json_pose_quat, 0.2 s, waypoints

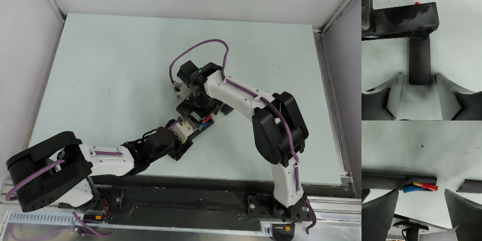R 290 -63 32, 0 -1 -100, 74 -67 0, 84. L 215 18 19, 55 -63 -55, -76 -65 -1, 61. Camera -27 21 821, 36 1 -93, 5 -100 1
{"right": {"position": [0.290, -0.063, 0.032], "rotation": [0.003, 0.915, 0.404, -0.001], "gripper": 0.084}, "left": {"position": [0.215, 0.018, 0.019], "rotation": [0.192, 0.800, -0.370, 0.432], "gripper": 0.061}}

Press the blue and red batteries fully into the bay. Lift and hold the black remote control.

{"right": {"rotation": [0.003, 0.914, 0.405, -0.001]}, "left": {"position": [0.216, 0.016, 0.020], "rotation": [0.197, 0.800, -0.364, 0.436], "gripper": 0.062}}
